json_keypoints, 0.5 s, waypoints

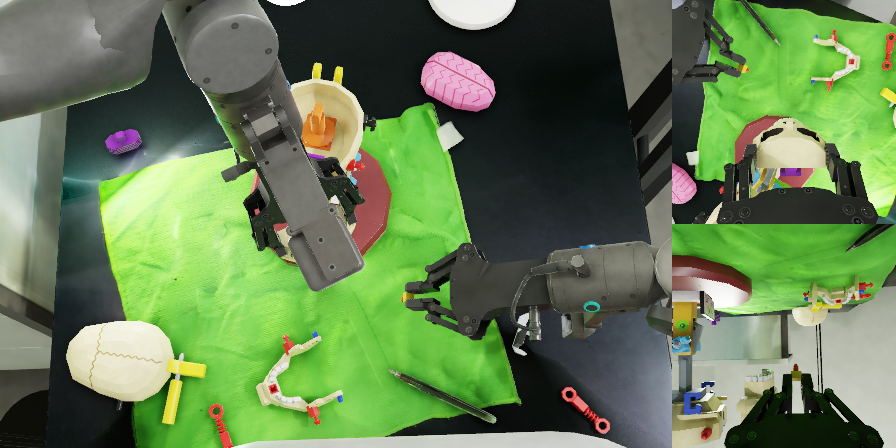R 269 -64 136, 5 87 -50, -100 5 0, 9. L 319 35 212, -24 -21 -95, -39 92 -10, 63. Camera 105 19 891, 30 -1 -95, -3 -100 0
{"right": {"points": [263.5, -167.8, 196.2, 283.4, -64.6, 136.4, 254.5, -63.0, 136.5]}, "left": {"points": [347.5, 60.2, 326.0, 302.5, 73.0, 208.0, 334.6, -3.0, 216.6]}}

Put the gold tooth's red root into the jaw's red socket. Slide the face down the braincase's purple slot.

{"right": {"points": [263.3, -167.5, 196.3, 278.9, -64.1, 136.7, 258.9, -63.0, 136.7]}, "left": {"points": [362.3, 53.3, 351.5, 329.6, 59.9, 234.4, 332.9, 18.8, 238.4]}}
